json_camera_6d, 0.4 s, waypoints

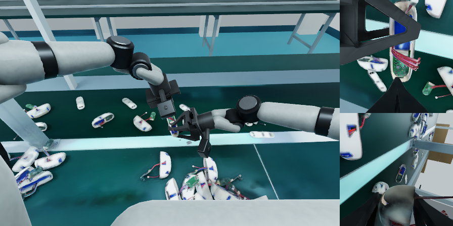R 14 60 557, -90 29 31, -42 -58 -70, 41. L 0 -9 571, 27 66 70, -94 32 6, 0. Base. Camera 555, 0 -70 -71
{"right": {"position": [0.014, 0.060, 0.557], "rotation": [0.027, 0.762, -0.647, -0.425, -0.577, -0.697], "gripper": 0.041}, "left": {"position": [0.000, -0.009, 0.571], "rotation": [0.186, 0.675, -0.714, -0.944, 0.323, 0.060], "gripper": 0.000}, "base": [0.000, 0.000, 0.000]}

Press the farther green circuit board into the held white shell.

{"right": {"position": [0.014, 0.060, 0.557], "rotation": [0.022, 0.762, -0.648, -0.419, -0.581, -0.698], "gripper": 0.000}, "left": {"position": [-0.003, -0.015, 0.573], "rotation": [0.208, 0.721, -0.661, -0.954, 0.300, 0.027], "gripper": 0.000}, "base": [0.000, 0.000, 0.001]}
